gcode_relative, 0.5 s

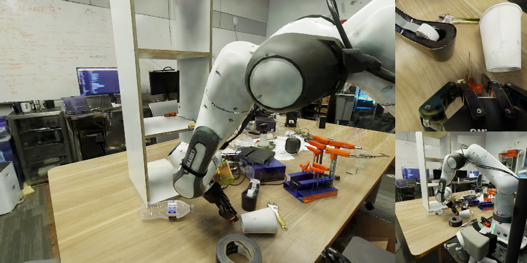R 517 -25 22, -36 -52 -77, -82 58 0, 26. Camera 86 453 536, 78 -56 -28, -59 -81 0

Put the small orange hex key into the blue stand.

G91 G1 X0.0 Y0.2 Z-1.2 A0.3 B0.3 C0.3 S26.4
